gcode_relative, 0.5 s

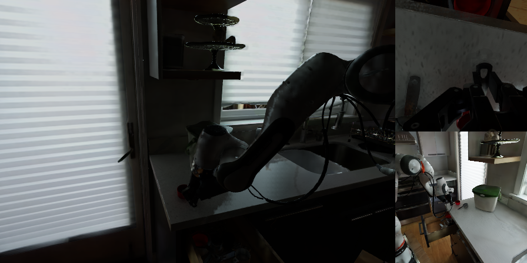R 599 199 37, 32 -2 -95, 9 100 1, 18. Camera 45 605 541, 76 -57 -30, -59 -80 3

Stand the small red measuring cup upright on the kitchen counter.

G91 G1 X-0.3 Y0.6 Z-0.4 A0.0 B0.0 C0.0 S0.0
